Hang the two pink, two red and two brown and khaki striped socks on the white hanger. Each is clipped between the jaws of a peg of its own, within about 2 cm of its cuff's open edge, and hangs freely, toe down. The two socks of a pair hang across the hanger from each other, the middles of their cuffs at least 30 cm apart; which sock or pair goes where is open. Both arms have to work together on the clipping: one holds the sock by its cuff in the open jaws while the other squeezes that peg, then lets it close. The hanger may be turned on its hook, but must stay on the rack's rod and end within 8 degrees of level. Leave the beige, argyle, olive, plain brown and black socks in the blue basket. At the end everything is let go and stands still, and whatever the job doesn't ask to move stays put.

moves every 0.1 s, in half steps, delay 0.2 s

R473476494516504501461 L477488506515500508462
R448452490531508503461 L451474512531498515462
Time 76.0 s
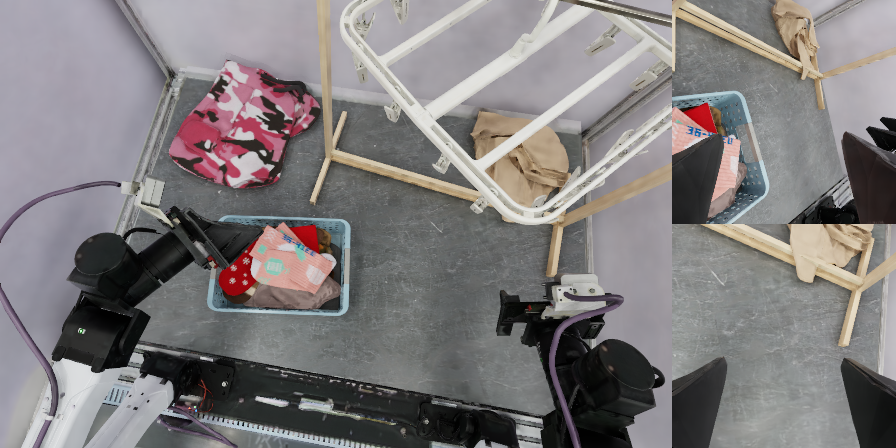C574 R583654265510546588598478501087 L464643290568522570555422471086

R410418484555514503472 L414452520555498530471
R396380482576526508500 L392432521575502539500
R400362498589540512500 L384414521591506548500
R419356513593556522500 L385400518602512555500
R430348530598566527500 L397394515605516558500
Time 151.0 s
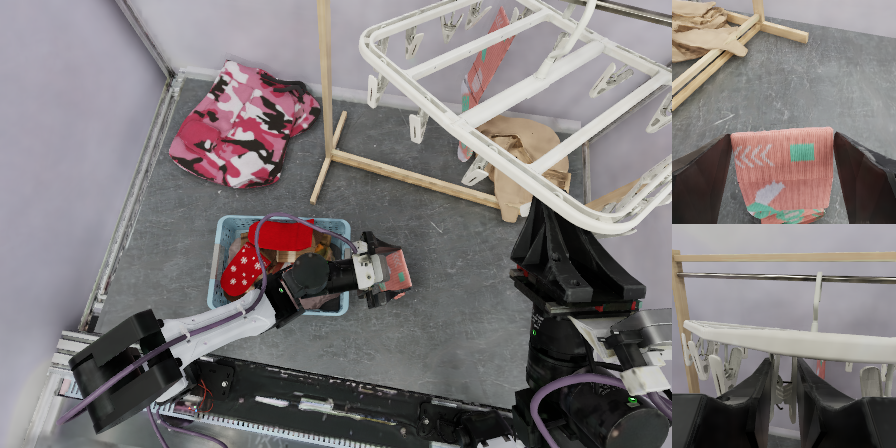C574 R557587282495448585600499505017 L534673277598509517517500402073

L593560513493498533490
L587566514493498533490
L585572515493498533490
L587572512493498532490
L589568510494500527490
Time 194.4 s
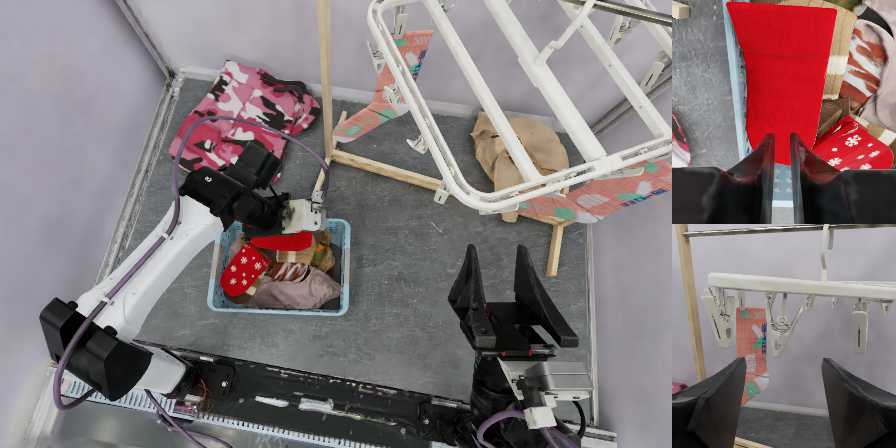C574 R550607272500448585600499500057 L468684298534594501500502400010

L506552489494500503500
L506560489494500503500
L507558493
L506542485
L506528475
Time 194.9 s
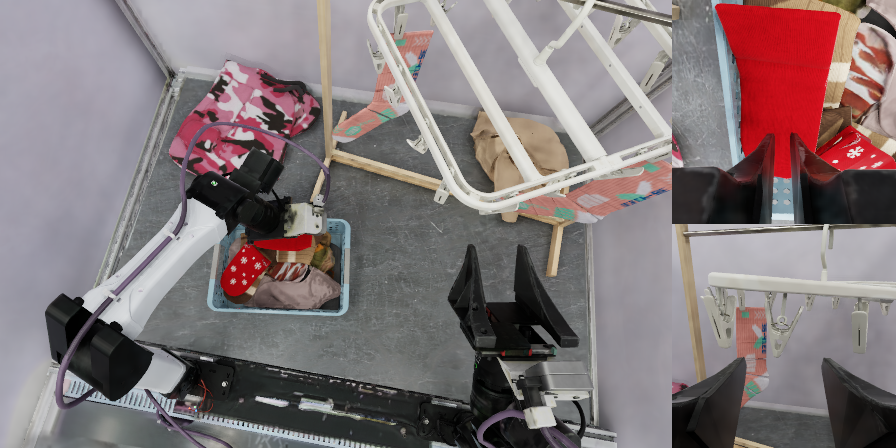C574 R550607272500448585600499500057 L468689297534594500500500400010

L505514467
L504502463
L501498467
L500498476
L498472486
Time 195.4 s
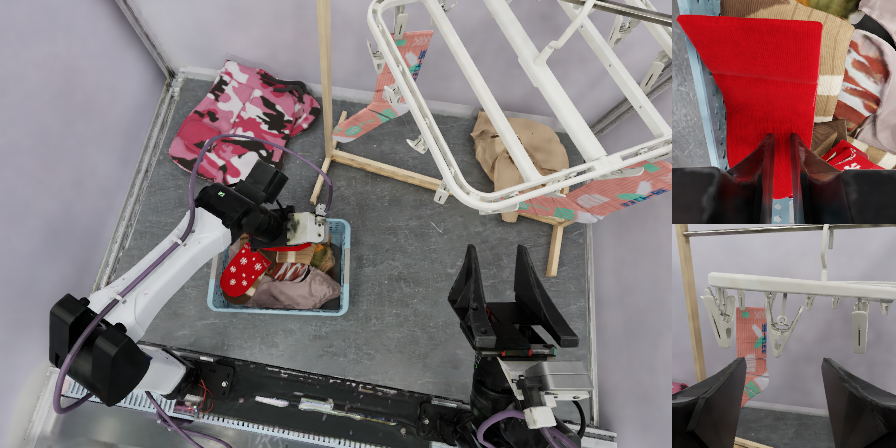C574 R550607272500448585600499500057 L468693294534594500499500400010

L496444488
L491422493499498506540
L488404500501498508540
L485432492499500508540
L483466484495500509538
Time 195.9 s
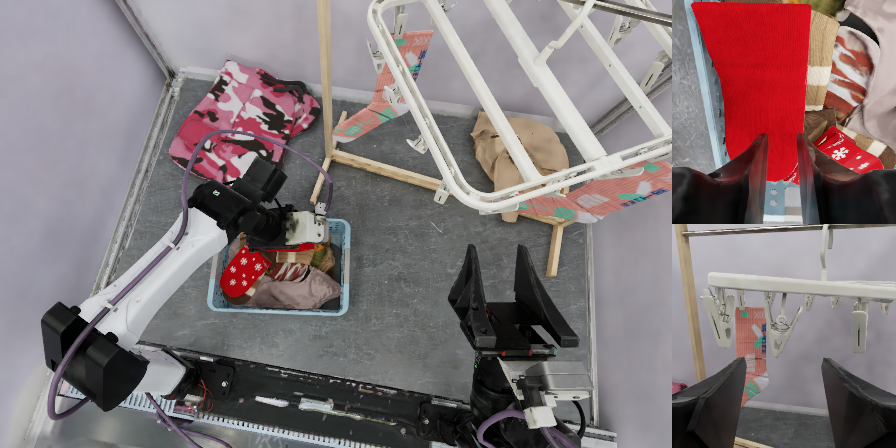C574 R550607272500448585600499500057 L469686294533594501500501400034

L484494476491500508533
L489498482493500505519
L494498489
L497496492
L499496494
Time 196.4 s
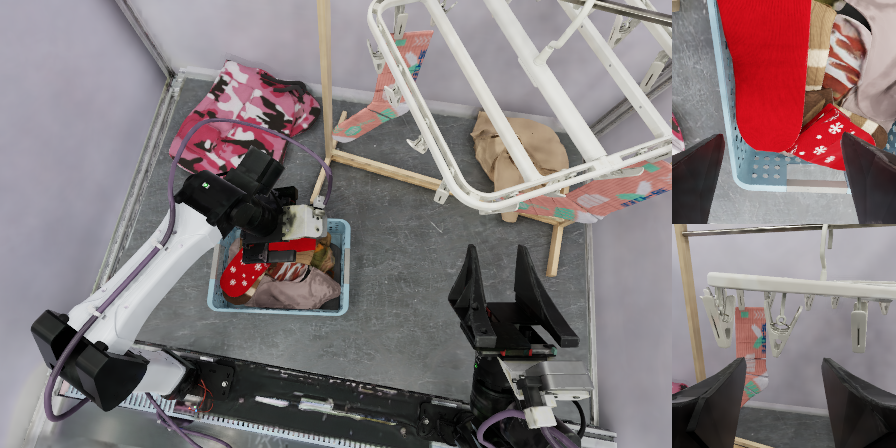C574 R550607272500448585600499500057 L467680294531595501500501400085

L500496498
L502496500
L502496502
hold
hold
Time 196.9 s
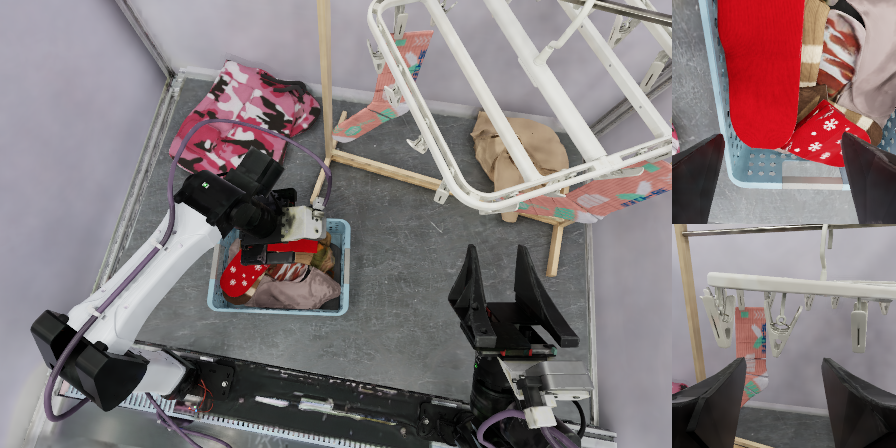C574 R550607272500448585600499500057 L467680293530595500500499400085

hold
hold
L517522507502500500460
L531544515502500500460
L539560518500500500460
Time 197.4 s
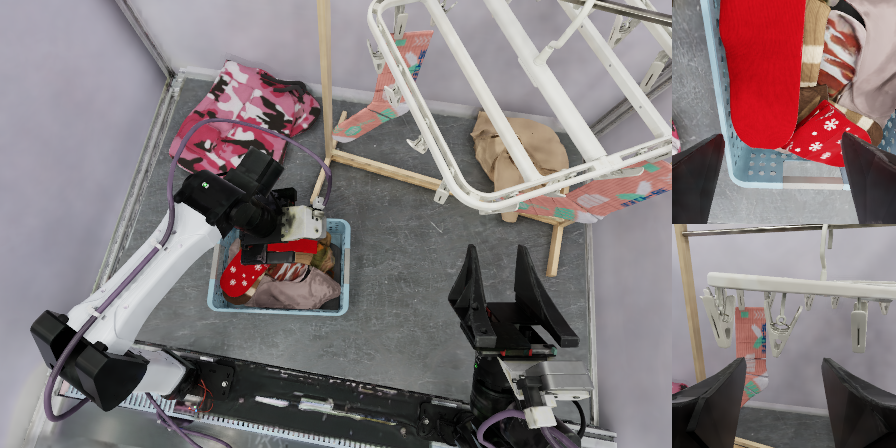C574 R550607272500448585600499500057 L467680293530595500500500400080

L542574522498500500463
L527566514496498503467
L513548508496498503481
L505530503
L502526502
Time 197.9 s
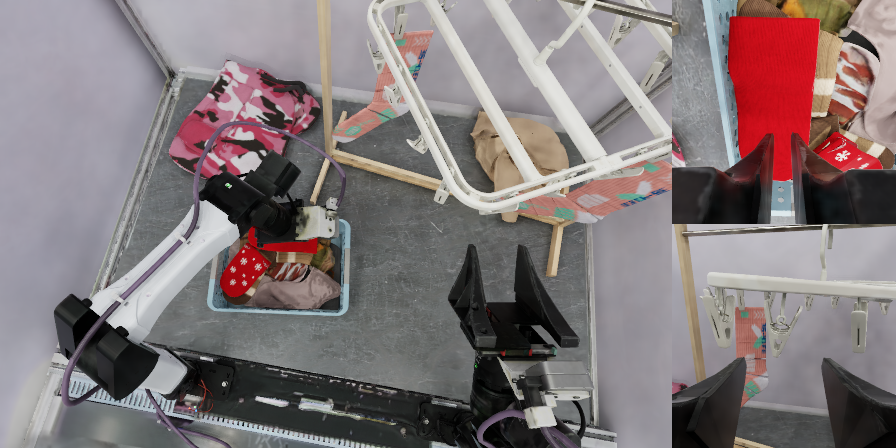C574 R550607272500448585600499500057 L473686296531595500499501400011

L500538500
L500552500
L499560496
L499560496
L500544488
